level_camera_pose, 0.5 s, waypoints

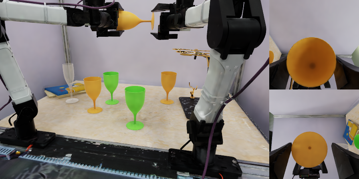R 92 -18 872, -31 1 95, 0 100 -1, 87. L -65 -24 867, 22 1 98, 0 -100 1, 82. Camera 403, 0 33 94, 100 0 0
R523496468469501595500600499087 L484494467522501598500400501082

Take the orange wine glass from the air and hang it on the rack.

R520494467468499595500600501087 L484494467523500597501400500071
